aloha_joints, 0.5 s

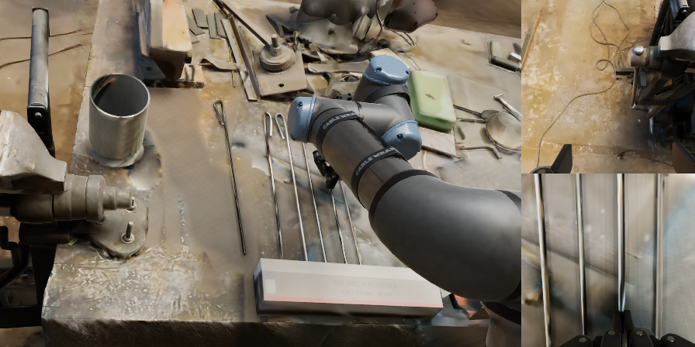R joints -95 -127 -79 -64 90 2, 699 -498 27, 0 0 -100, -11 -99 0, 6. L joints -43 -52 -111 -85 70 42, 368 376 381, 48 2 -87, 2 -100 -2, 88. Camera -4 5 881, 62 -30 -73, -19 -96 23
[-0.755, -0.910, -1.935, -1.492, 1.228, 0.735, 1.00, -1.651, -2.224, -1.371, -1.118, 1.574, 0.026, 0.06]

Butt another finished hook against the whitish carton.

[-0.755, -0.910, -1.935, -1.492, 1.228, 0.735, 1.00, -1.651, -2.209, -1.430, -1.071, 1.576, 0.025, 0.00]
